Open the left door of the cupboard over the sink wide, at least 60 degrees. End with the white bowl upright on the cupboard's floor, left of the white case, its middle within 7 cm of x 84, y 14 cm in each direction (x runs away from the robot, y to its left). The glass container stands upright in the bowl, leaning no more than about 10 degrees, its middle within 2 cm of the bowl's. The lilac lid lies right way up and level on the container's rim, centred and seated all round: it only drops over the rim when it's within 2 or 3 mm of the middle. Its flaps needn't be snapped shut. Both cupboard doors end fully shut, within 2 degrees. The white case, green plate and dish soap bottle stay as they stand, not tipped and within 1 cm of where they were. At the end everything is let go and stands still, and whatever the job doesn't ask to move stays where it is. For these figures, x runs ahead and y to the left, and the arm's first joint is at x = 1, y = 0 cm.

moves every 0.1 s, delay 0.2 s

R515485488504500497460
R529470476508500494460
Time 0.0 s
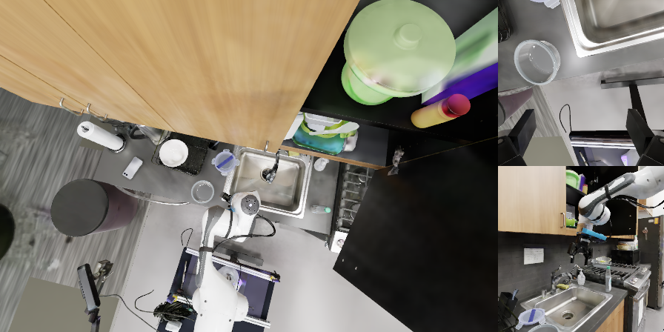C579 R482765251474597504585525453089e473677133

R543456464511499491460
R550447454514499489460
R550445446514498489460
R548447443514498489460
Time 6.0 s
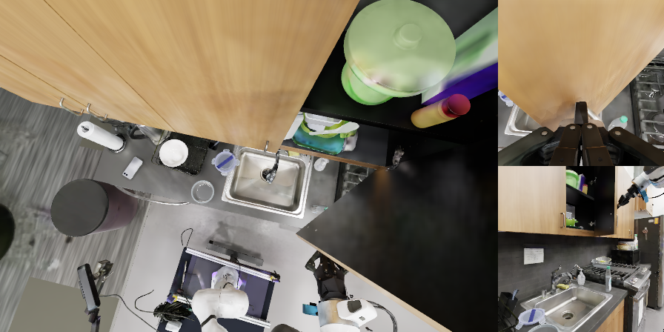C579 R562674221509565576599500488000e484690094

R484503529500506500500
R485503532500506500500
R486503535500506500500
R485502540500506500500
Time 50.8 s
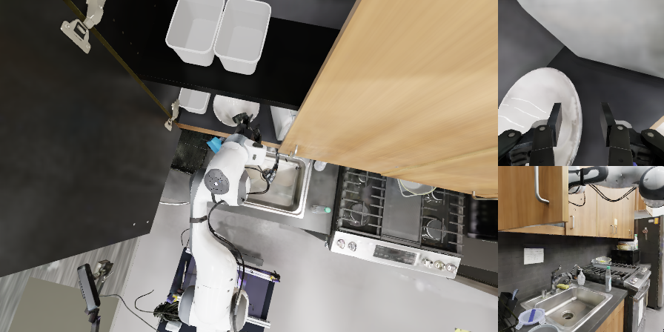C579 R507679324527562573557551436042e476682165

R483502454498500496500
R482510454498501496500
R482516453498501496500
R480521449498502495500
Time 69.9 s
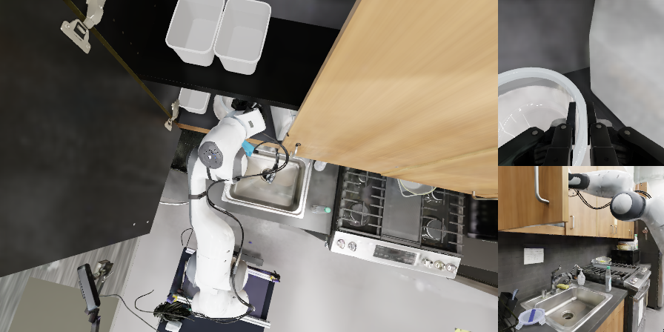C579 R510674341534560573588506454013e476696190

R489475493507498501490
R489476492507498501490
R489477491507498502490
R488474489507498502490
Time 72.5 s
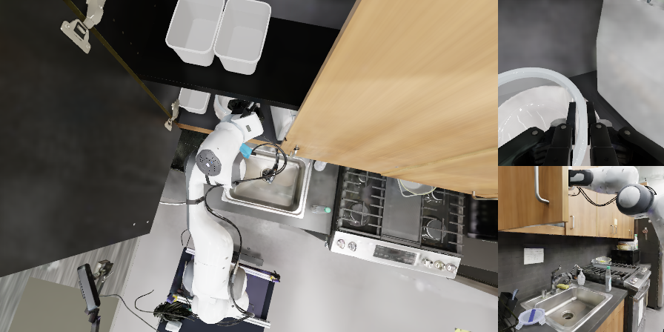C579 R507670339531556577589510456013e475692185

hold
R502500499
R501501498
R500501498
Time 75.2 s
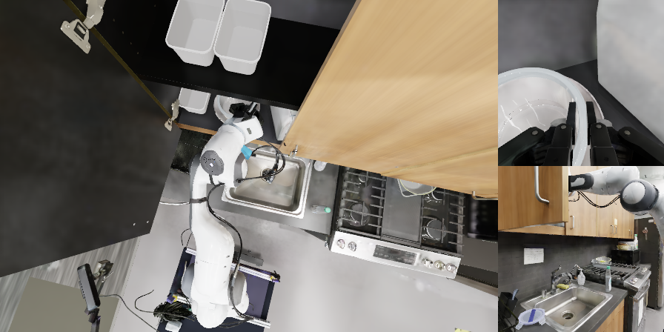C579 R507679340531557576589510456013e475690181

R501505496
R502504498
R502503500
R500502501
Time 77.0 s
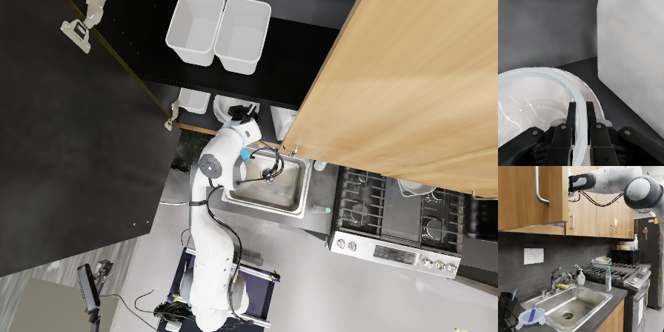C579 R506681338531557576589510456013e475688179

R501499501499500500519
R501499500499500500519
R501499500499500500519
R501503500499500500510
R502507500
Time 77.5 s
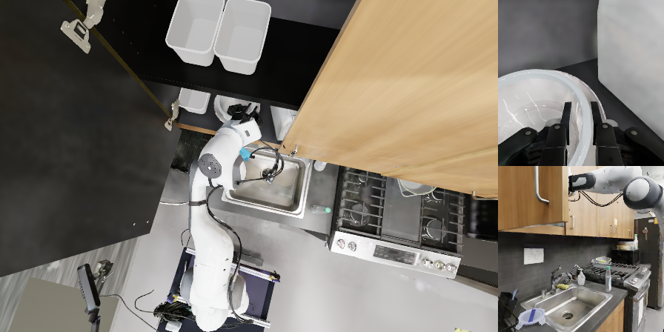C579 R506680339532556576589509456022e475688179

R501508501
R501506500
R502504499
R502501498
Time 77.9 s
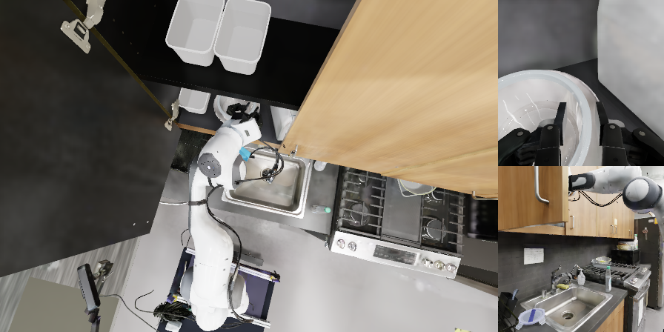C579 R506680339532557576589509456032e475689179

R501500498
hold
R498485495499499500500
R496470491498499499500
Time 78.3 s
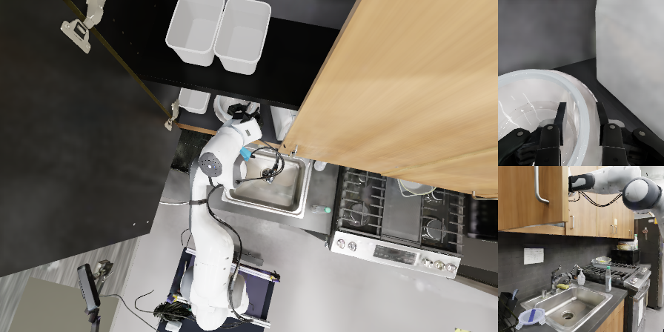C579 R507680339532557576589509455032e475689180

R491466478497499499540
R486468468497499499540
R483478464496499499537
R480487458496499499527
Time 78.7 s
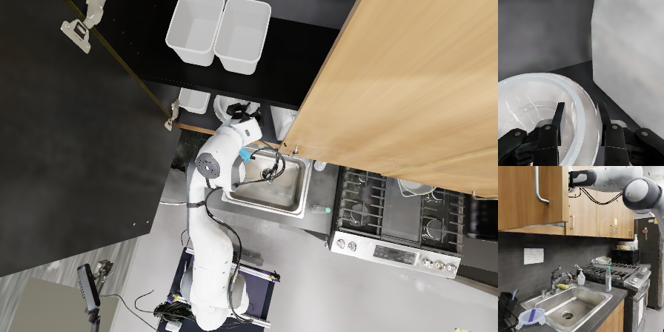C579 R506674335533558575589508455040e475688179

R479495452495499498518
R478502447495499499508
R482505454496500500500
R481508452497500500500
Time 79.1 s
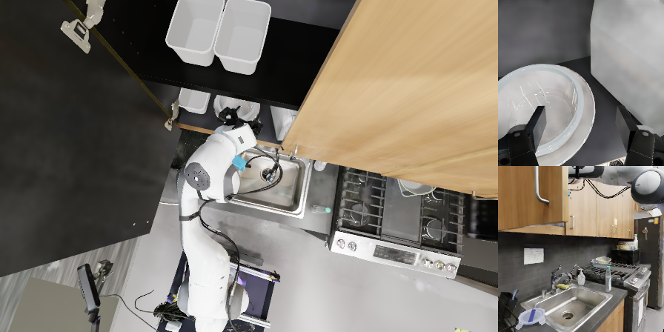C579 R502668326533559573590505456072e474684172

R480510450497500500500
R478511447496500500500
R481510454497500500500
R481517456496500500500
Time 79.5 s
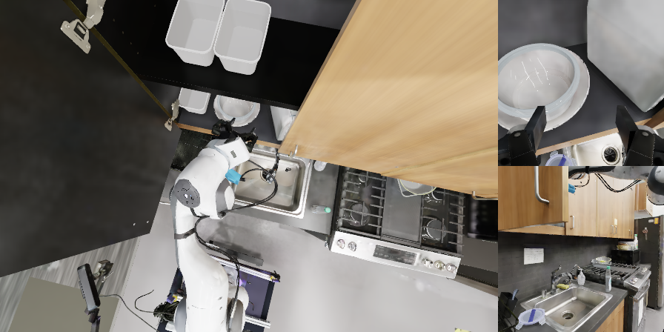C579 R498668315533561572590503456072e475680160

R481526458495499500500
R479533458494498500500
R483528466496499500500
R484533472496498501500
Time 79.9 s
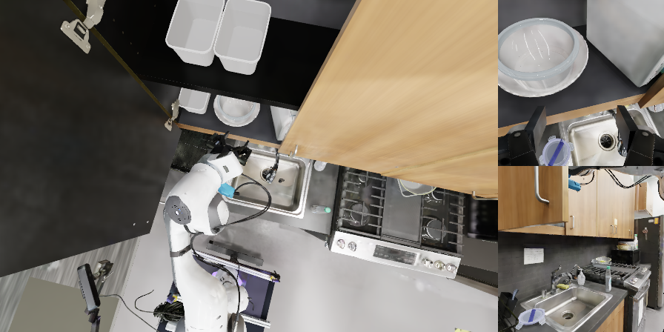C579 R493671304532565569591500458072e476678149

R486539478495497502500
R486547482494496502500
R487539486496496502500
R486539490496495502500
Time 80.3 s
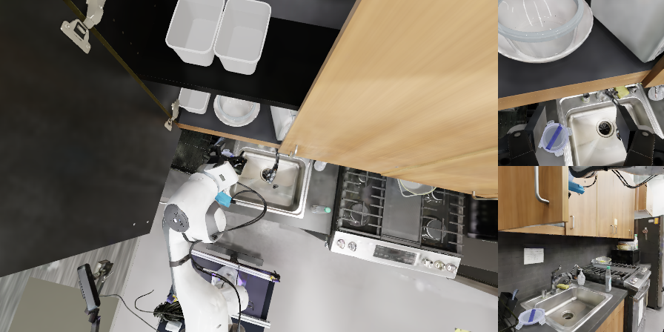C579 R489681297530569566592498460072e477677142

R486540493497494503500
R485545494496493503500
R488536496498494503500
R488537496497493503500
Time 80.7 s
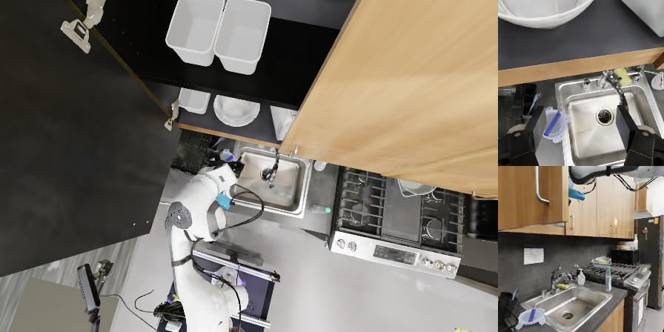C579 R486693295527574562593497463072e478677139

R488539496497493503500
R487543495496492503500
R489535496498494502500
R488536496498493502500
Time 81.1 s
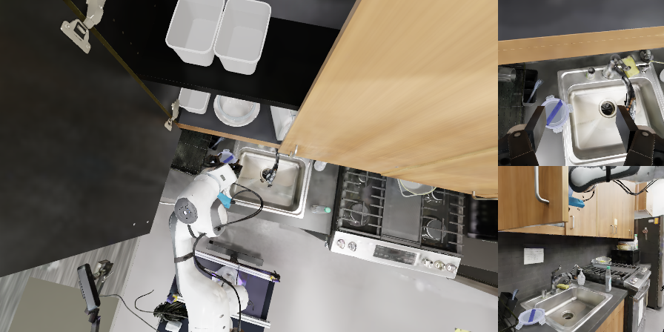C579 R484704295524577559594496466072e478677139

R487538496498493503500
R486543496497493503500
R489535497498494503500
R488536498497494503500
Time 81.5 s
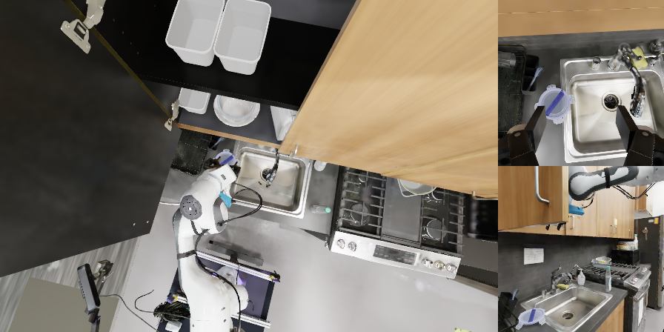C579 R481717294520581555596496472072e478677139

R488538499497493503500
R487543500496493503500
R489536502498494503500
R489538503497494503500
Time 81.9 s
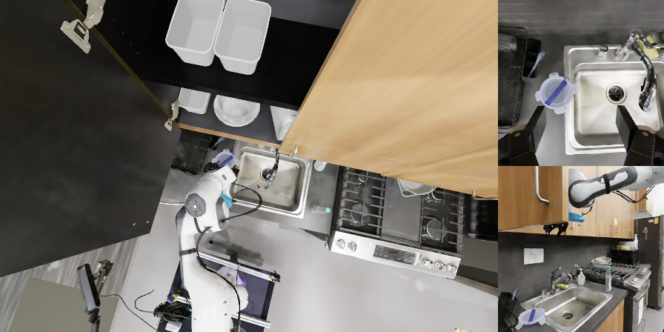C579 R478729292516585551597496477072e479677139

R488540503497494503500
R487544502496493503500
R489536503498494502500
R489537503498494502500
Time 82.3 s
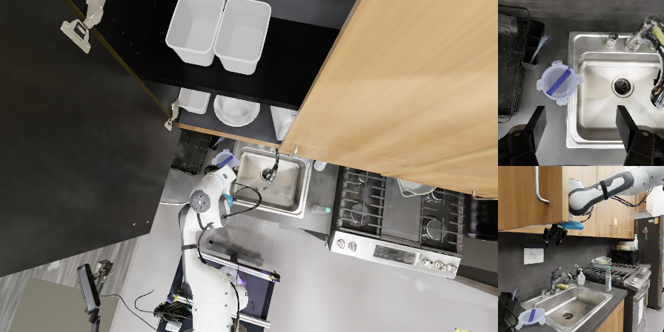C579 R476741291512588547598497482072e478677142

R489539503497494502500
R488544503496494503500
R490536504498495503500
R491537506498495502500
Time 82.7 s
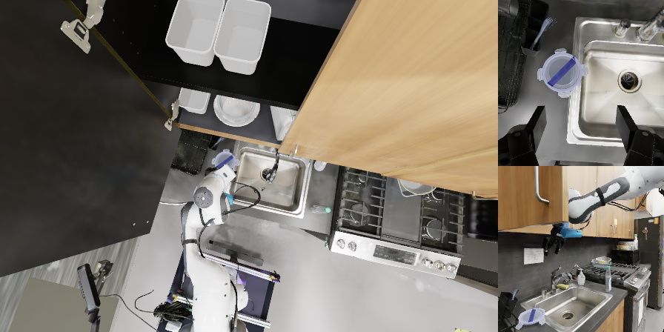C579 R473753290508590542599497487072e478677145

R491539506497495502500
R490544505496494503500
R491536506498495502500
R492538507500497502500
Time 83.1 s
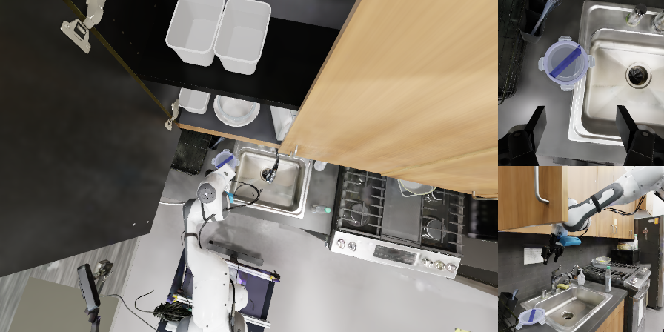C579 R471764290505593537600499491072e476678150

R493540508
R492544507502498501500
R493536506
R494538507
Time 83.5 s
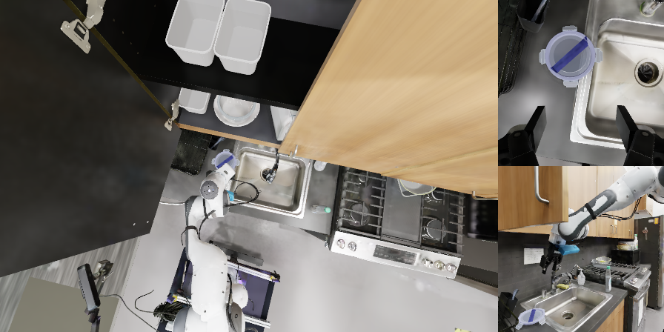C579 R468776291502594534600500494072e474679156

R494539508
R493544508
R494536507
R494538508
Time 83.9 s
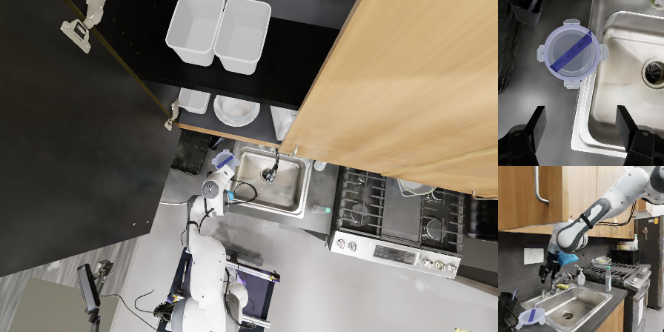C579 R467786292502594534600500495072e472680161

R493539509
R493544510
R494536508
R494539509
